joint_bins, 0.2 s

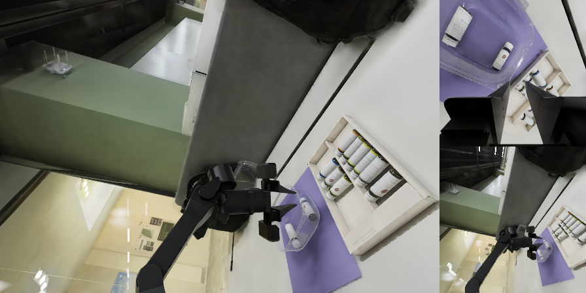R joints 1 143 122 -53 4 -48, 543 1 99, 26 -7 -96, 72 -65 24, 27. Camera 195 -382 390, 78 61 -13, 5 -28 -96

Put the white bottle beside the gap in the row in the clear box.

104 131 126 130 99 45 96
